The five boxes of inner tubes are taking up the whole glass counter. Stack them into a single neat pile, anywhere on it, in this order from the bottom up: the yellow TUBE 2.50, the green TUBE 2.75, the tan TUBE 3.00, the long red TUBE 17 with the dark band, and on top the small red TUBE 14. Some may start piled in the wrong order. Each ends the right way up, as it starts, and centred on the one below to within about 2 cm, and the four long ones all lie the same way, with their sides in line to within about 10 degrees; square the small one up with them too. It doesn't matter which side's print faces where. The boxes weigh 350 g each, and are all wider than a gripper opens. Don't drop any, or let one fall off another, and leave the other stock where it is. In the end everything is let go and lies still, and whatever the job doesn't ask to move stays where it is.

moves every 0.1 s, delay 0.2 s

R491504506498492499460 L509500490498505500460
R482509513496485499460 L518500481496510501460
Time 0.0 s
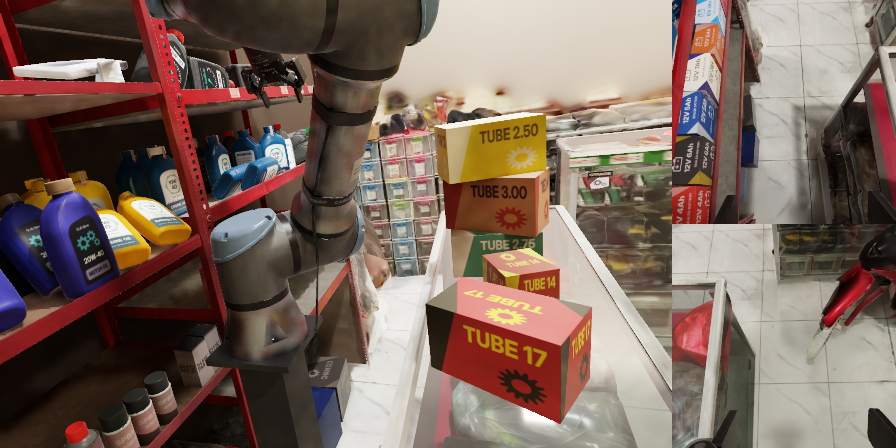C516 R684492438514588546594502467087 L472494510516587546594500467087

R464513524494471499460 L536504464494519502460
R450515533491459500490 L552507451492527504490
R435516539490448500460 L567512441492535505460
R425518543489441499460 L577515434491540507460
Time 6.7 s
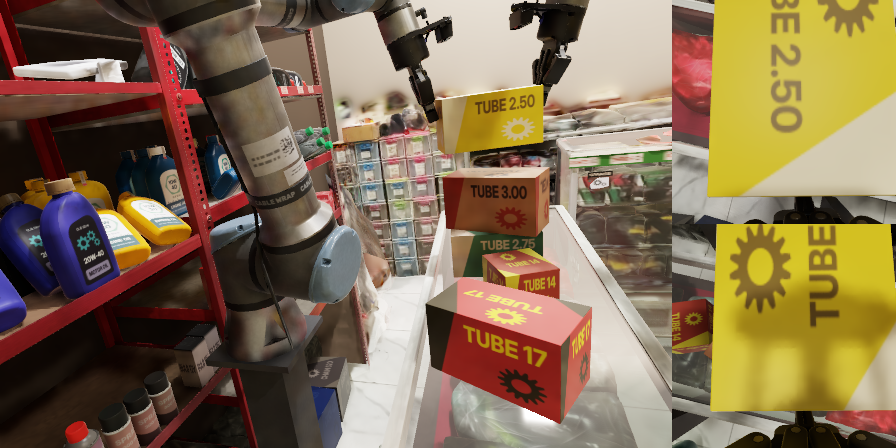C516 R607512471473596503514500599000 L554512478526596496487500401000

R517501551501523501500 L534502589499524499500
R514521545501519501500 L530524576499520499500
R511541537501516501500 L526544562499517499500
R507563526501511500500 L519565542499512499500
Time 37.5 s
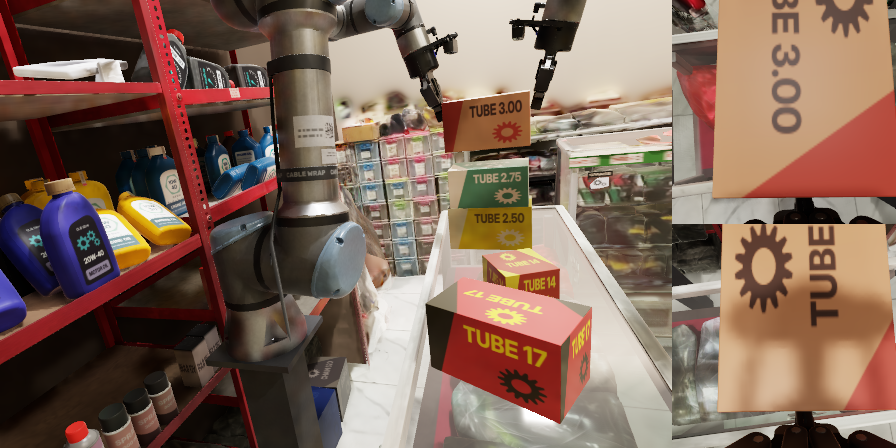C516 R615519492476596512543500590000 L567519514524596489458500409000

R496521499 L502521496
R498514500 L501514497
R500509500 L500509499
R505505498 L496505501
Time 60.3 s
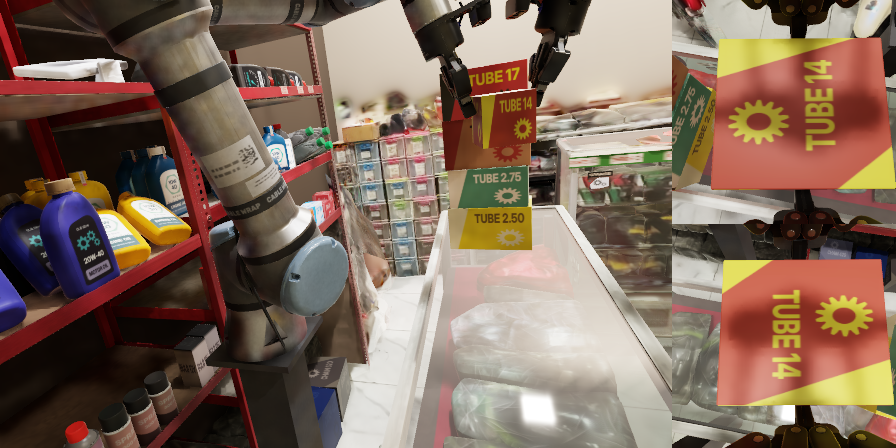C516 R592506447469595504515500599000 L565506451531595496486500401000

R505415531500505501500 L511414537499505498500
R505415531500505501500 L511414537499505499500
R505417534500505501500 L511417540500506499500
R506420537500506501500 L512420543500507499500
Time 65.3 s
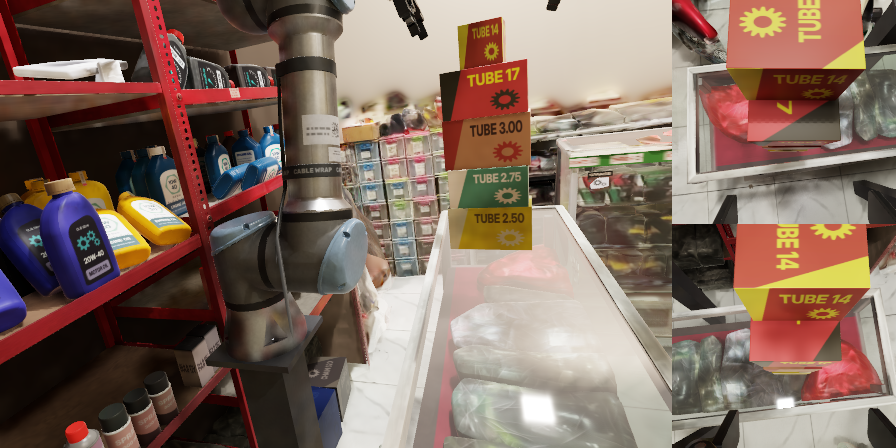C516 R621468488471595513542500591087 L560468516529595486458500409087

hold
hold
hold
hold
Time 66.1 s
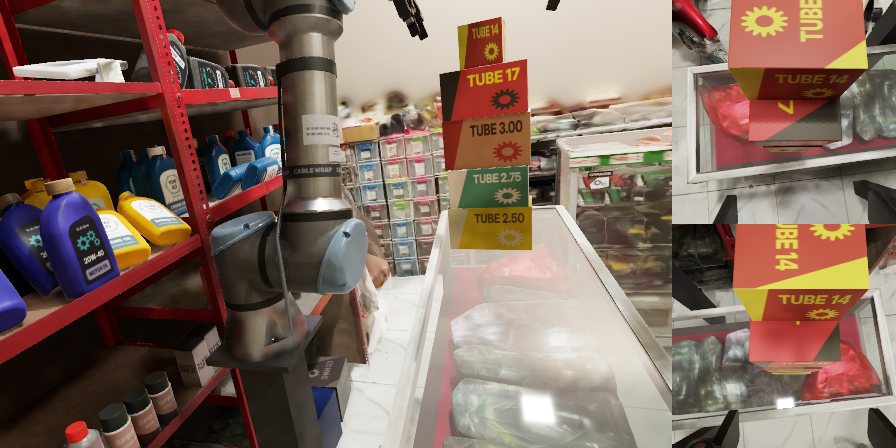C516 R621468488471595513542500591087 L560468516529595486458500409087

hold
hold
hold
hold
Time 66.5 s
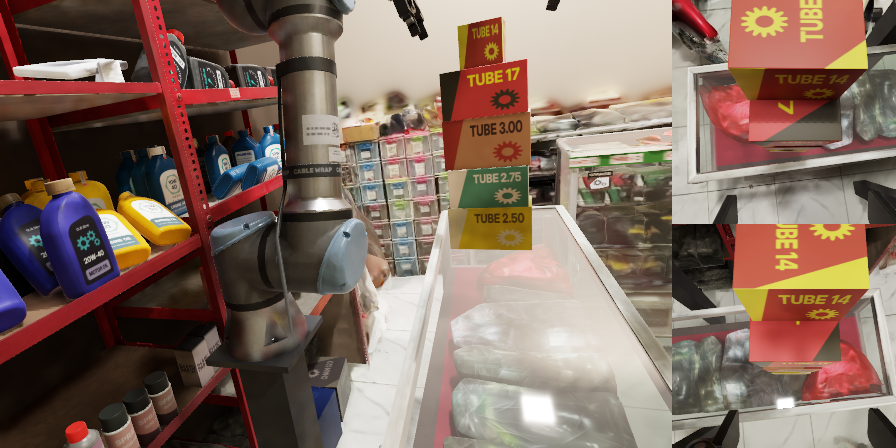C516 R621468488471595513542500591087 L560468516529595486458500409087

done
